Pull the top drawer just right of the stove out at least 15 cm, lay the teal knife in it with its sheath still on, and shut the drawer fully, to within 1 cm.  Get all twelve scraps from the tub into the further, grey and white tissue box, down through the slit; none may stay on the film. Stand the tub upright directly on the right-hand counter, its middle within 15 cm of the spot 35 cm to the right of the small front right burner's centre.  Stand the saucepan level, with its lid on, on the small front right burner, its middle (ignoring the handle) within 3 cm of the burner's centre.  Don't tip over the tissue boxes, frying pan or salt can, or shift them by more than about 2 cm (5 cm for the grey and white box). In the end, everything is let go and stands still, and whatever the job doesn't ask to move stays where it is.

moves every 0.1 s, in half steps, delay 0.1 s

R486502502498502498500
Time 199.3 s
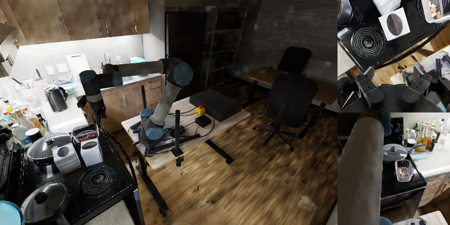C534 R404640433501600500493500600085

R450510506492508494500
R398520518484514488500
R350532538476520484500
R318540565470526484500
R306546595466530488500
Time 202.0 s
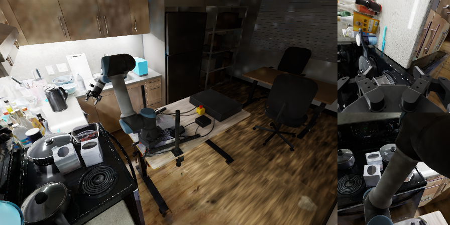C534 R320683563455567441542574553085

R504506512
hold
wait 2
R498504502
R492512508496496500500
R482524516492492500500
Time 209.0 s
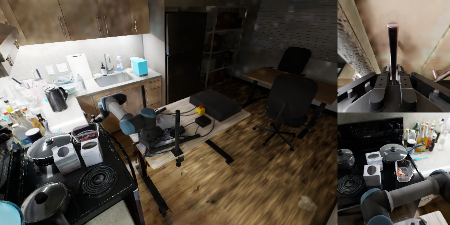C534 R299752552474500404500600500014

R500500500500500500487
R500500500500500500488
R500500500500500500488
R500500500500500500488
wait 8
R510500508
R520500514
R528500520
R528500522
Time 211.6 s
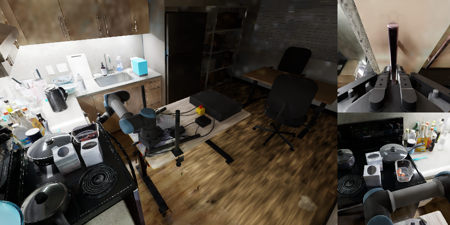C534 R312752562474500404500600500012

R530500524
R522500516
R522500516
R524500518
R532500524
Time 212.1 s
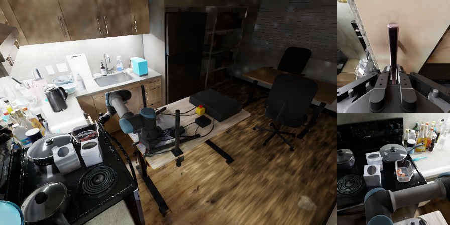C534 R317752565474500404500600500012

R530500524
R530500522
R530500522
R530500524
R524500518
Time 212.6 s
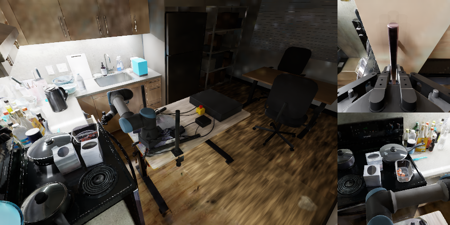C534 R324752570474500404500600500012

R522500516
R524500518
R530500522
R530500524
R530500524
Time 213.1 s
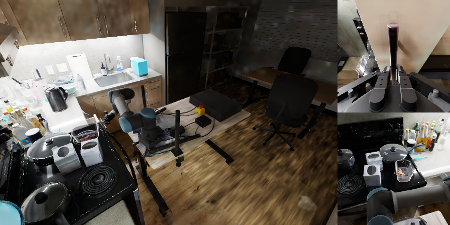C534 R328752574474500404500600500012

R530500522
R528500522
R522500518
R520500516
R520500516
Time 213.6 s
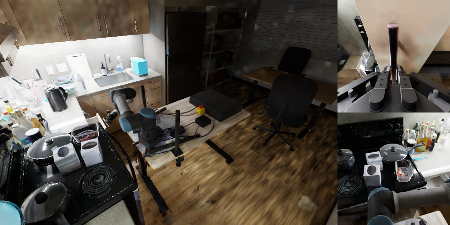C534 R333752577474500403500600500012

R522500516
R520500514
R518500514
R516500512
R514500512
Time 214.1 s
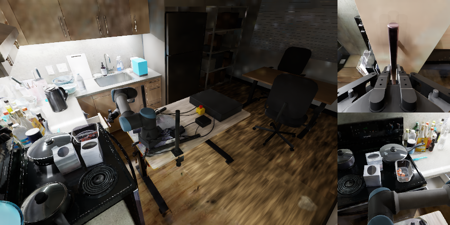C534 R337752580474500403500600500012

R514500510
R514500510
R512500510
R512500508
R510500508
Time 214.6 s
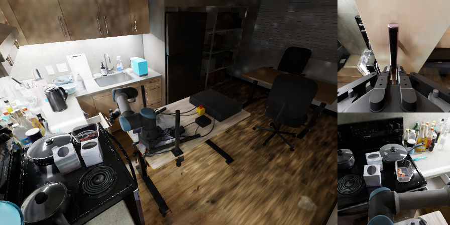C534 R339752581474500403500600500012

R510500508
R510500508
R510502508
R508502508
R508500506
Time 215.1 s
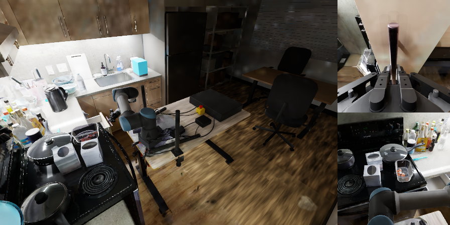C534 R340752582474500403500600500012

R508500506
R508502508
R508502506
R508500506
R508500508
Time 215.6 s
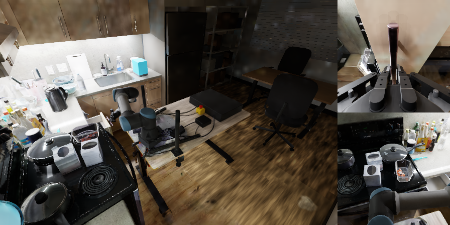C534 R341752583474500403500600500012

R508502508
R508502506
R506500506
R506500504
R504500504
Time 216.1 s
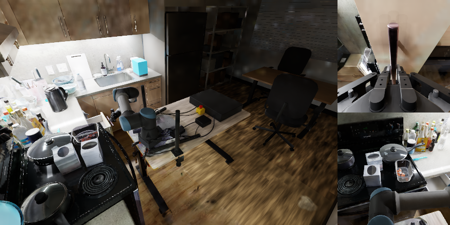C534 R342752584474500403500600500012

R504502504
R504502504
R504500504
R504500504
R502502502
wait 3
R500500500500500500527
R500500500500500500527
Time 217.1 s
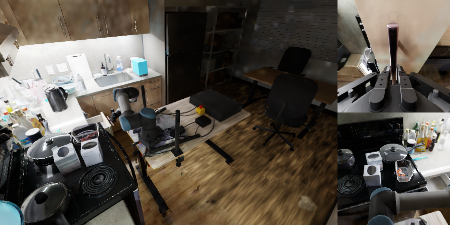C534 R342752584474500403500600500012

R500500500500500500527
R500500500500500500517
hold
hold
hold
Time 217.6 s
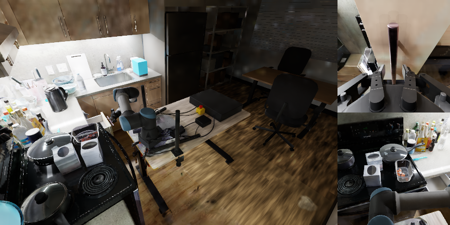C534 R342752584474500403500600500039

R502500500502500496500
R506500502506496488500
R514496506512492478500
R522494510518488468500
R526494514524488460500
R526494518528490454500
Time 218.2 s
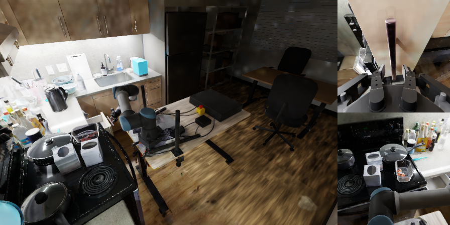C534 R346752586481514403518598511039

R524494520528494454500
R520492520528496458500
R516494516524500468500
R510494510516500480500
R504496502506500492500
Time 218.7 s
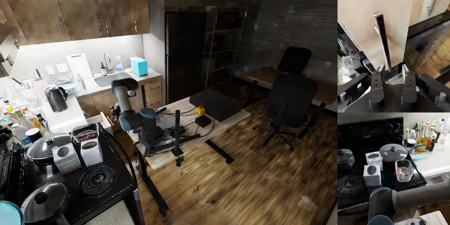C534 R351751590490537408545584529039

hold
hold
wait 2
R466462498510496494500
R396382484530492484500
R334304462548490480500
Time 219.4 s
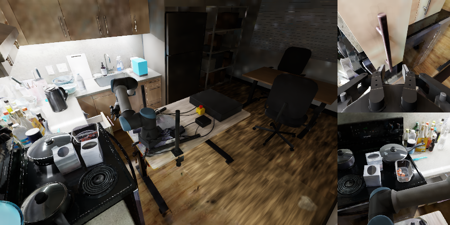C534 R344744590494544410548580536039

R346310452546494484500
R418396468524498494500
R480472488506500498500
hold
hold
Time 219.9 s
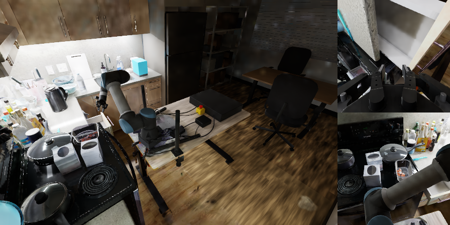C534 R325720583500561421552568552039

hold
R496502498
R484504492502500496500
R466504484506500490500
R448506474512500484500
R430508466516500480500
R416510456518502476500
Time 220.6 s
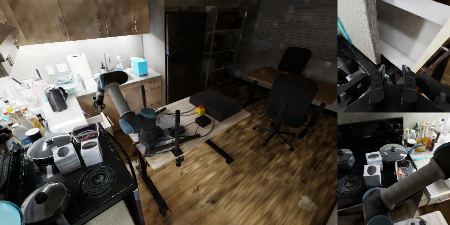C534 R316720579506566425557559556039

R404510444522504474500
R396508434526506474500
R388506422528506476500
R384504412530508476500
R382504402530512478500
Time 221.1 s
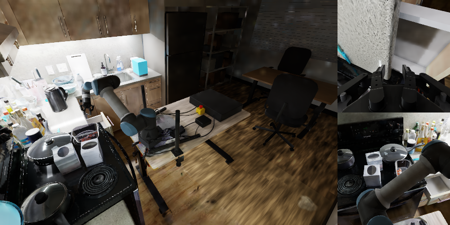C534 R292721564517578439570534563039

R386502394532514482500
R390500388532514486500
R396496384530514488500
R402496384528516490500
R414496386526516494500
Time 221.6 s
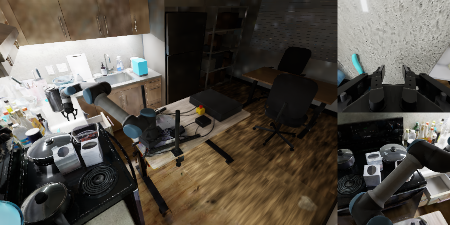C534 R267719538520588458580510560039

R426494390524516496500
R438494402520514498500
R450496418516512500500
R464500438510508500500
R480502462506506500500
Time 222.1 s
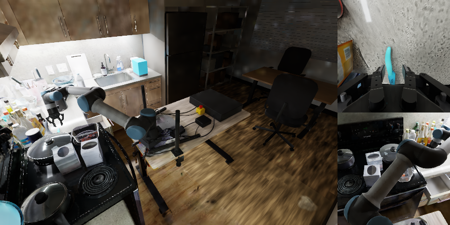C534 R254717517517594470586501552039

R492504484
R498504496
hold
hold
R500504498
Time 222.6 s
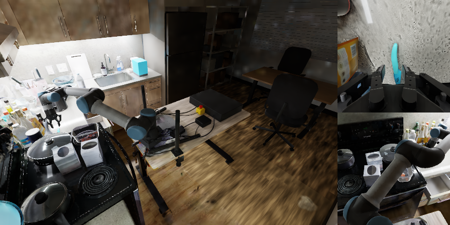C534 R252717515517594470586500551039

R500504498
R500504500
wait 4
R504522494
R514562482500502500500
R518576476
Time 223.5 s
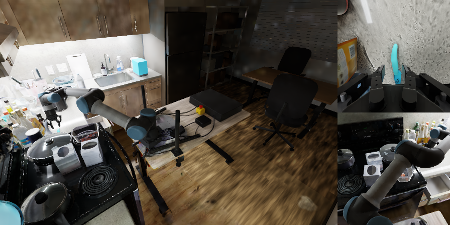C534 R253722514517594470586500550039

R512544484
R502506494
R500496498
R500496498
R500496498
R500496498
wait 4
R500498500500502500461
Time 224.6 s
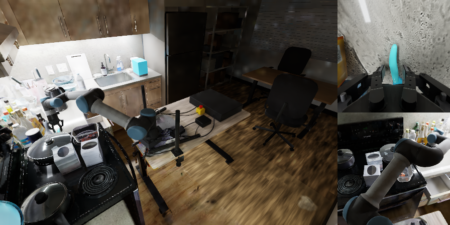C534 R255728512517594470587500550039

R500498500500502500461
R500500500500500500462
R498500502500500500478
R500500502500500500482
R500502502500500500482
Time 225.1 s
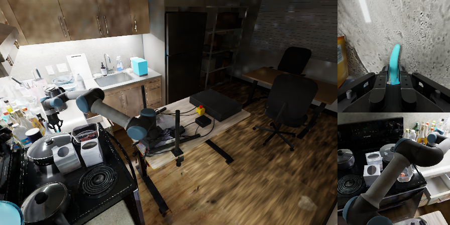C534 R255727512517594470587500549018

R502504500500500500482
hold
hold
hold
hold
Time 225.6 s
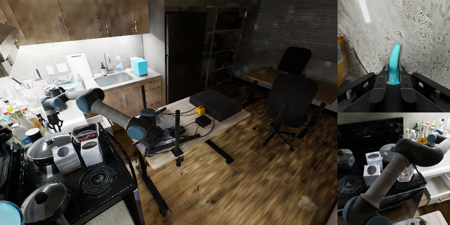C534 R255728512517594470587500549018

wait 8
R492490510
R478472526
R470456540
R476462536
R490482520
R498500506
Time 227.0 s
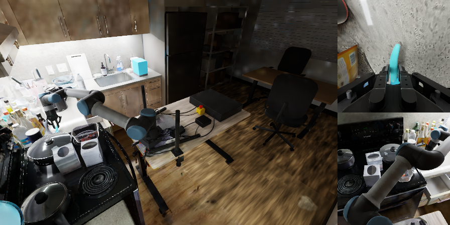C534 R250720518516594470587500549018

R500504500
hold
hold
R502504500
hold
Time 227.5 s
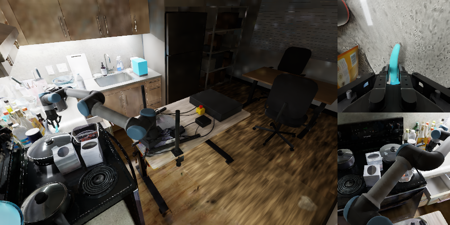C534 R250720518517594470587500549018

hold
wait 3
R502500508
R512500530
R528498562500496500490
R546496594
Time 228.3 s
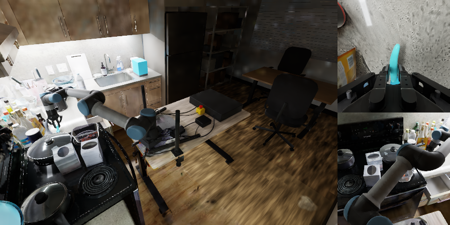C534 R253721523517594470587500550018

R564496616502494502490
R584496630502494502490
R604496634502492502490
R620496632500492500490
R632496622500492500490
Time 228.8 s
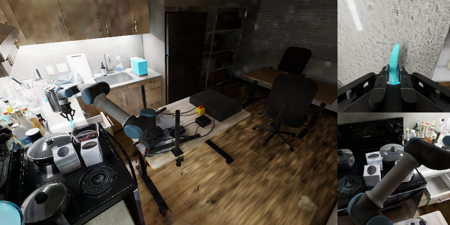C534 R273722552518594472584500555018

R636496606500494500490
R636496588500494500490
R628496570500494500490
R612496552500494500490
R588498536
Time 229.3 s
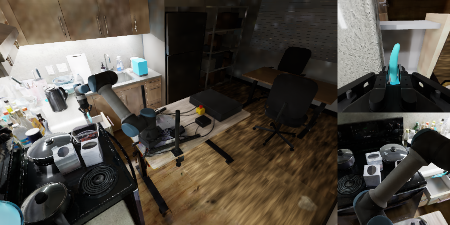C534 R303722571520594472581500559018

R554498520
R524496508
R506496502
R500496500
hold
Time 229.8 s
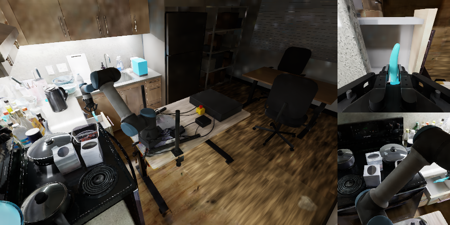C534 R310722574520594472581500559018

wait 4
R496550504
R494660506
R498758502
R508742494
R508632492
R504538496
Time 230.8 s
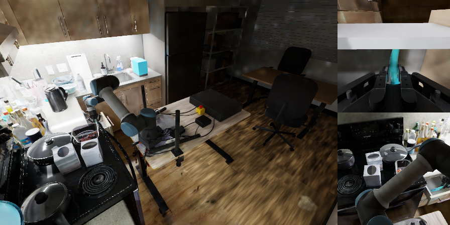C534 R310761574520594473581500559018

R502506498
R502506498
R502506498
hold
R500502500498498500514
R500502500500498500512
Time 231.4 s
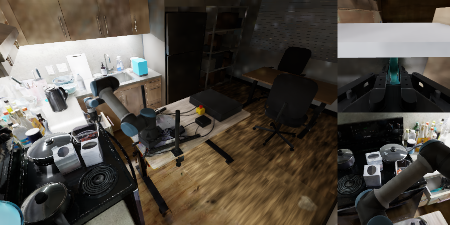C534 R310762574520594472580500559018

R500500500500500500512
R500500500500500500506
hold
hold
hold
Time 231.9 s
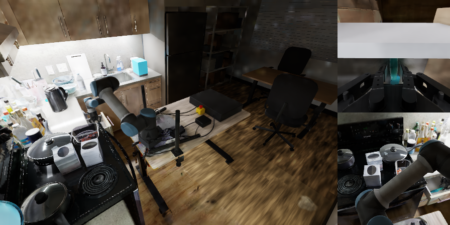C534 R310762574520594472580500560030

hold
R498458502
R496364504
R498282502
R502294498
R504388498
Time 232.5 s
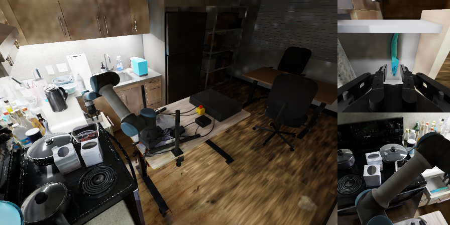C534 R310732574521594472580500560030

R502468498
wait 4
R506500506
R522506520494496504500
R544516542490490510500
R568522560484486516500
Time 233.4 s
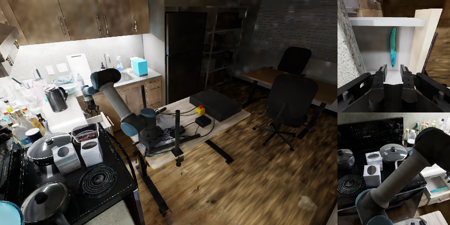C534 R314730577519593470578504562030

R586526572482482520500
R598526576480480524500
R602528574482480528500
R604526566484482530500
R598524558488484530500
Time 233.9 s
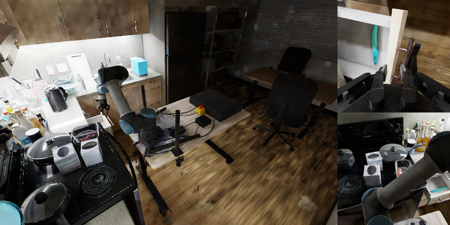C534 R335736593506591458565528570030

R586518548492484526500
R566514536494488520500
R542508522496492512500
R518502510498498506500
R504500502
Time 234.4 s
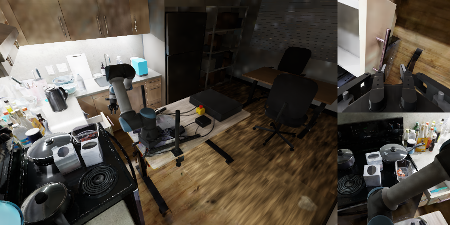C534 R349739600497589454554540574030

hold
hold
hold
R500500502500498502500
R498506502502494508500
R494516500504486516500
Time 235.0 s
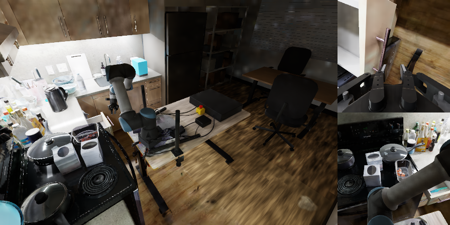C534 R349739601496589454553541575030

R490526498506478524500
R488532498508470530500
R488538496512464534500
R488540494514460538500
R486542492516456540500
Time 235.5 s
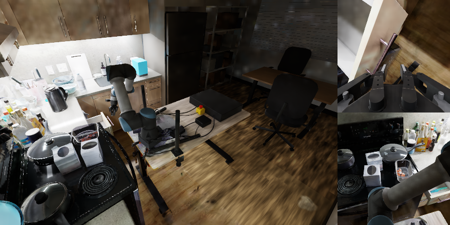C534 R346746600485590459523543587030

R486540492518454542500
R488538488522452542500
R490534486524454542500
R490532486524454540500
R492526486524456536500
